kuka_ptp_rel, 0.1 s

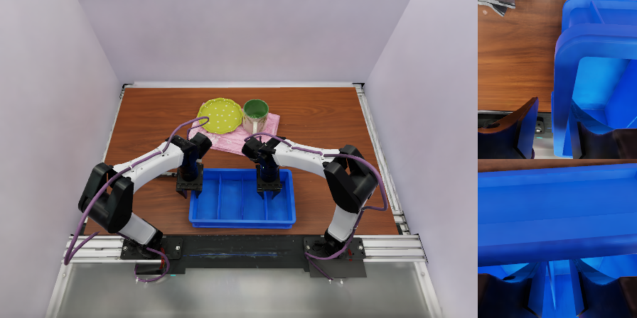R joints 46 101 67 -57 3 47, 179 -90 42, 2 -5 -100, -2 -100 5, 26. L joints -33 86 56 -60 -4 -33, 175 180 64, 3 5 -100, 0 -100 -5, 34. Camera -202 13 947, 51 0 -86, 0 -100 0

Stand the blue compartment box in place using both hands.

R: PTP_REL {A1 -0.01, A2 0.10, A3 0.12, A4 -0.04, A5 -0.03, A6 -0.01}
R: GRIP(26.2)
L: PTP_REL {A1 0.01, A2 0.22, A3 0.25, A4 -0.17, A5 -0.10, A6 -0.09}
L: GRIP(34.3)
